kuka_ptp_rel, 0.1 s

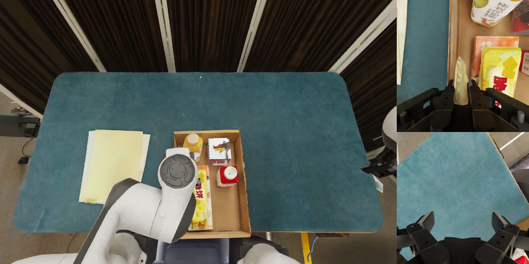R joints -28 -28 -3 -144 -2 116 46, 332 -458 321, 0 0 -100, -85 53 0, 85. L joints 6 -34 -60 -169 -43 140 -67, 238 55 127, 3 6 -100, 16 -99 -5, 12. Camera 154 -7 870, 36 2 -93, 7 -100 1

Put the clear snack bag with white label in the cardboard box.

R: GRIP(85.0)
L: PTP_REL {A1 0.49, A2 0.79, A3 -0.59, A4 -0.01, A5 0.07, A6 0.85, A7 -0.10}
L: GRIP(0.1)
